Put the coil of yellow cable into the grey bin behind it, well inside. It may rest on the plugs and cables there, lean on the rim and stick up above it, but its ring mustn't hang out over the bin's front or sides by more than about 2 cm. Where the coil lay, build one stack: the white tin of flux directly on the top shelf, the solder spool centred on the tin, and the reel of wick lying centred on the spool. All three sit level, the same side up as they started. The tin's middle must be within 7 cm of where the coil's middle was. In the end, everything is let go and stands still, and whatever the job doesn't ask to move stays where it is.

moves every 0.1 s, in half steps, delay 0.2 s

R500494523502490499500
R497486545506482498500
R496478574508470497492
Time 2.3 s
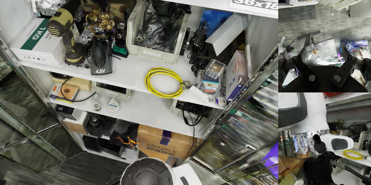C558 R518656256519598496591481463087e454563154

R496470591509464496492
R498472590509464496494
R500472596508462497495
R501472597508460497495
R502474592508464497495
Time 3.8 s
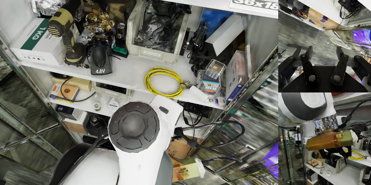C558 R515643299520594526595475518061e467557171

R501478603510460497500
R501482597510464497500
R504488600510462497493
R505494605510460497493
R505496599509464496495
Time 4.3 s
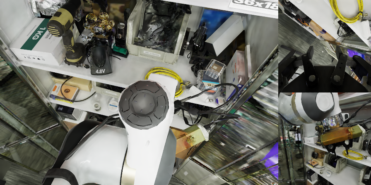C558 R514639315515592536588471538059e471555180

R507504595509466496500
R507506585509470496500
R508508577508474497500
R508506567506478495500
R508504557505482496500
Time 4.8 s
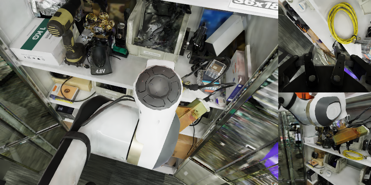C558 R513640330508590543578467553052e474555191

R506500544505486496500
R505500536506488498500
R505500534506490498500
R506500531506490498500
R506500531504490499500
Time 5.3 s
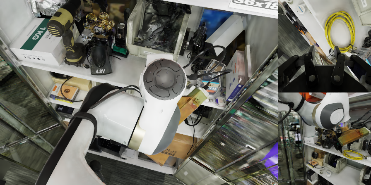C558 R514641337506589545573465559052e474556199

R504502532504490499500
R505500529504490499500
R505500524503492498500
R505498519503494498500
R505496516
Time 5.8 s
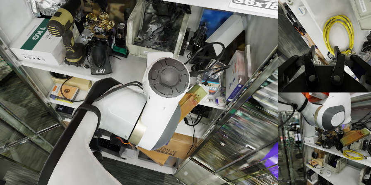C558 R514642340503588547570464562052e474557202

R504494515
R504494512
R503496510
R502498506
R501500504
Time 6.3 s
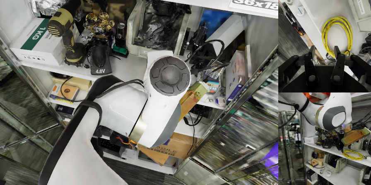C558 R514642341503588548568463563052e474557203

hold
hold
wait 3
R500520507
R501538517
R502538516
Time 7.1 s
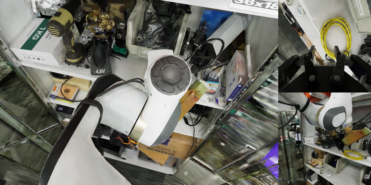C558 R515642342503588548568463563052e474557204

R502544519
R502540519
R500536520
R501528517
R499524516
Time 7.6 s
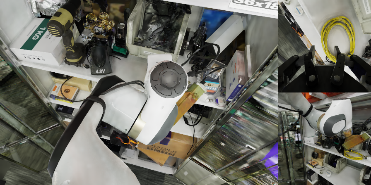C558 R515649345503588548568463563052e474558209

R500520513
R500518513
R498516511
R497516512
R497516512
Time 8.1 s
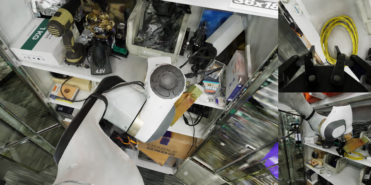C558 R515654347503588548568463563052e474560213

R496512511
R496508508
R496502505500500500460
R495500504500500500460
R495500504501500502460
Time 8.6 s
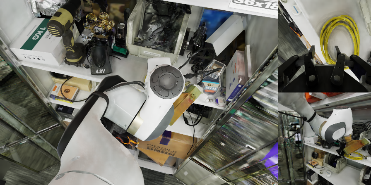C558 R516656349504588548568463563051e474561215

R494500502501500502460
R496500501500500500469
R500502500500500500478
R503502498500500500483
R503502498500500500483
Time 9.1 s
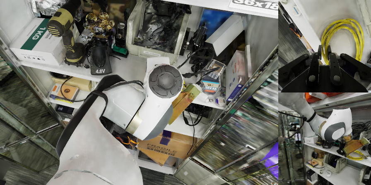C558 R515656349503588548568463563017e474561215

R503502498500500500483
R503502498
R503502498
R503502498
R503502498
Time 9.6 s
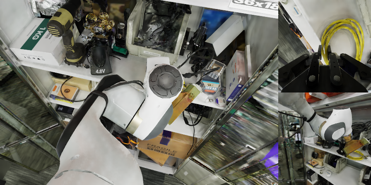C558 R515656349503587548568463563017e474561215

R503502498
R503502498
R503502498
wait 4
R497476492
R495452486500498497490
R486426488505490486490
R477402490510482477490
R466396495515478473490
R459400499517474469490
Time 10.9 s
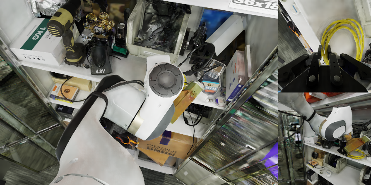C558 R516652349506587549564459565016e474560214

R457416503516472468490
R458428507515470466490
R461438512513468465490
R465442517513468465490
R469442526510466464490
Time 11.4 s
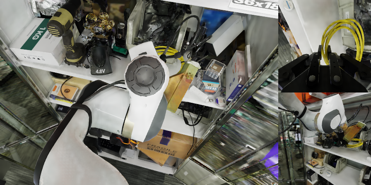C558 R513637352515580559541441569016e473558207

R473442533510466464490
R482444552510470467490
R493446573508476471490
R498456577506482478490
R508466592505486484490
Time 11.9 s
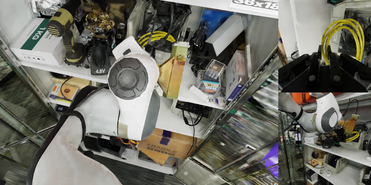C558 R510629358519572567513430571016e473558207

R513474603503490488490
R512480594504494492490
R515482599502496493490
R516482601501496494490
R514482590
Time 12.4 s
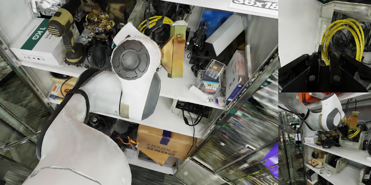C558 R513625371520568570500428569016e473561217

R512484584499496498490
R507486575
R504486568500496500490
R502486559
R498488550
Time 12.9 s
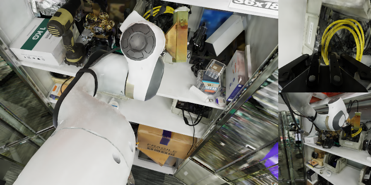C558 R517624384521567572497427569016e474567228

R495490539
R493494533
R490496530
R489496528
R489496528
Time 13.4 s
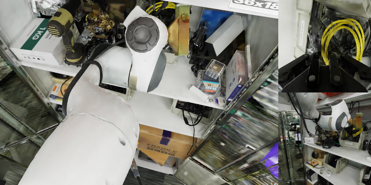C558 R519625390521566572495427568016e475571234

R489496526
R489492518
R488490514
R488486511497498502533
R486486511497498502533
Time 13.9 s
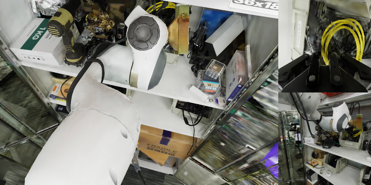C558 R520627393521566572495427568016e475573237

R484486509497498502533
R486490508498498501525
R491496504498500501516
R496502501498500501507
R498504501
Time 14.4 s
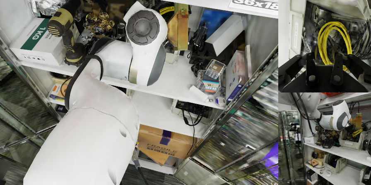C558 R519625394520566572495427569046e475573237

R500504500
hold
hold
hold
hold
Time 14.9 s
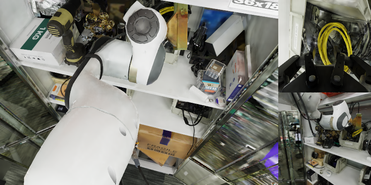C558 R518625395520567571495428569050e475573237

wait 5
R494480479
R488462459
R478456431501504504500
R468458406500508510500
R467472397498510511500
R464498387496516518500
R460520382495520524500
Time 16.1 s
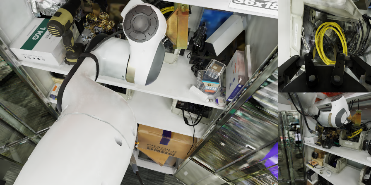C558 R516618390519566573498426567050e474570232

R461534389497522525500
R459540388498524527500
R457540387500524530500
R460534395503522528500
R459532393503522528500
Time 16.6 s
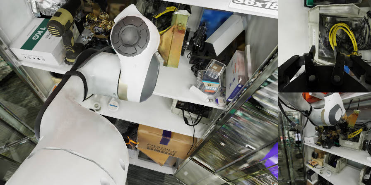C558 R510621376518570569517429568050e472562220

R457532392503524528500
R459530398505522526500
R455534398503524528500
R454540400505526529500
R455536411505522526500
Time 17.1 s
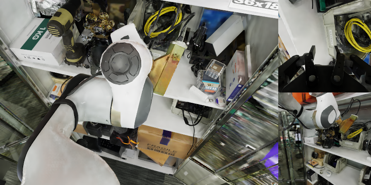C558 R504627361515573567540434564050e472558208

R452546418505522526500
R453554422505524529500
R459550433504522525500
R462560444504524525508
R462568451504526525508
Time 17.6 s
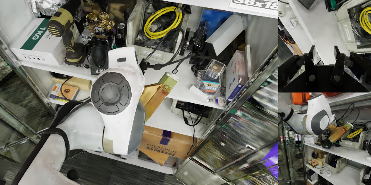C558 R497636349512576564560443556050e472556199

R466568458504524525506
R467576470503522523506
R468582481503522523506
R468590491503524523500
R475572497503518518500
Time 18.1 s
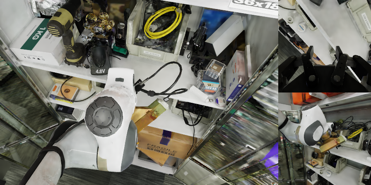C558 R491648342509578562576454546062e471556199

R476574501503518518506
R476578505503520518506
R472586506503522520505
R474572505502518516500
R472574506502518519507
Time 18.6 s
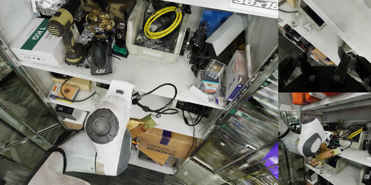C558 R487663342507579561587465536070e471558207

R470578507502520519507
R469584509503522520506
R477568510503518518500
R475572517503516518505
R478574524503518518505
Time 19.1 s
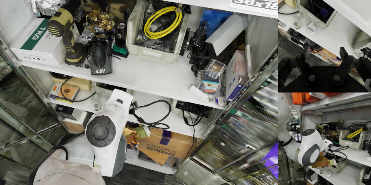C558 R482678343506581559594475525077e470561218

R479582531503520520500
R483566531504516515500
R483568541504514515500
R485570549504514515500
R482576556503514518500
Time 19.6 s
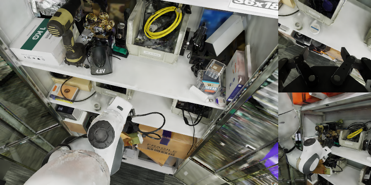C558 R478692345503582557598485515082e471567229

R485562549505512514500
R488558554505510514500
R490552553506510511500
R490546553506508511500
R492540549506508508500
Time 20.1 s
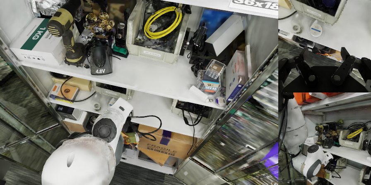C558 R476704352501582557599493508082e473576241

R490534543506506508500
R493522533505504506500
R492516529505504506500
R494512525504504505500
R494512522504504505500
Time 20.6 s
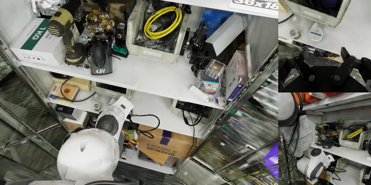C558 R475711358499582557600497505082e475583248

R495514519504504505500
R492514519504504505500
R493514518
R494510515
R494506512
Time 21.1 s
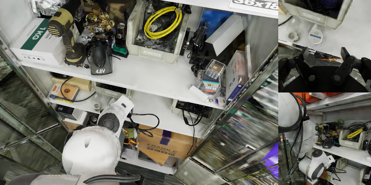C558 R475713361499582557600499503082e475586250

R493502508
R494498505
R494498505
R494498502
R495498504
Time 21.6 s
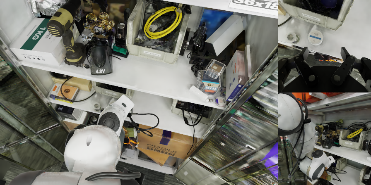C558 R475715363499582558600499503082e475588251

hold
hold
hold
hold
hold
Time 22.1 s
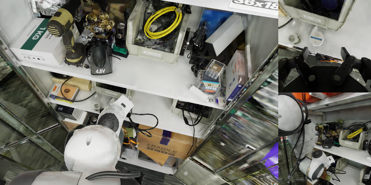C558 R474714363499581559600500502082e475588252

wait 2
R489514508
R479528519
R466546531
R459560542
R462566549
R472564549
R484550542
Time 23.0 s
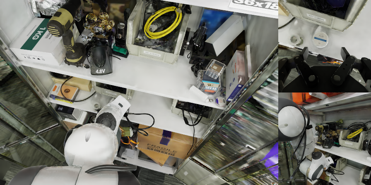C558 R469720366497581558600501503082e474593255

R496542538
R501534534
R504528532
R504522525
R503520520
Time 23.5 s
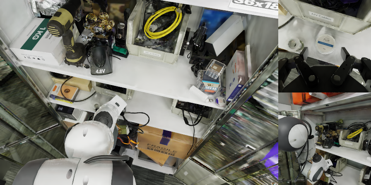C558 R466729372497581559600501503082e471602260

R502518516
R502518516
R501516514
R501516514
R503516513
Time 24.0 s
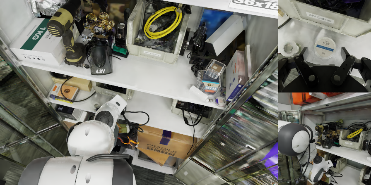C558 R466732375497580559600501503082e470606262

R502514509
R502510506
R502506503
R501504502
hold
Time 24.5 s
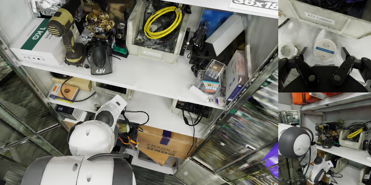C558 R466734377497580560600501503082e470609263

hold
R500504500496500498460
R500502500497500500460
R502502499497500500460
R503500498500500500460
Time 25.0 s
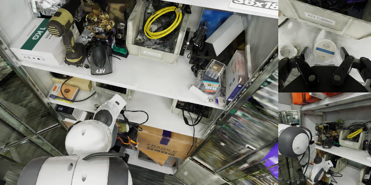C558 R466734377498581559600500503075e468609263

R502500499500500500460
R500500497500500500460
R500500497500500500460
R500500497500500500460
hold
